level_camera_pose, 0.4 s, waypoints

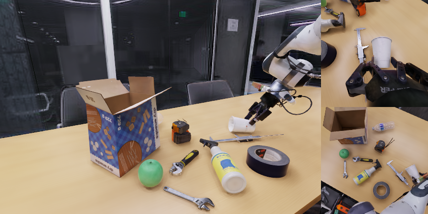R 443 339 807, -59 81 7, 13 2 99, 65. Camera 400, -1 30 95, 100 2 0
R611585452441581507513502599065

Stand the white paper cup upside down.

R611591452442581508513500599064
